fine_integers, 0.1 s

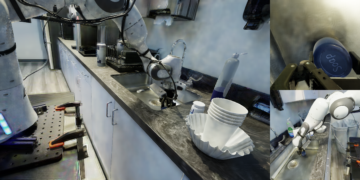R 711 57 -130, 6 0 -100, 9 100 0, 64. Camera 194 -481 300, 43 81 -40, 90 -42 11
71067,5701,-13038,1330,30771,-18,6413

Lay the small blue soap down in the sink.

71440,5491,-13269,1424,30665,-124,4045
